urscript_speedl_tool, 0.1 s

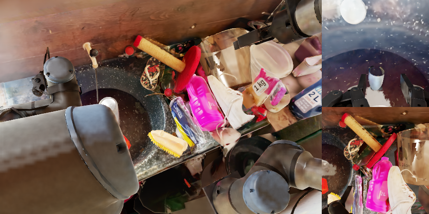R 330 407 451, -18 89 42, 91 -2 42, 88. L -186 826 428, -8 98 19, 16 -17 97, 51. Camera 982, 18 86 47, 98 -21 0

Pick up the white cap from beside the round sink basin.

speedl(in_tool([0.000, 0.000, 0.000, 0.00, 0.00, 0.00]), a=5) # right
rq_move(0) # right
speedl(in_tool([0.175, -0.040, -0.107, 0.34, -0.22, 0.00]), a=5) # left
rq_move(104) # left
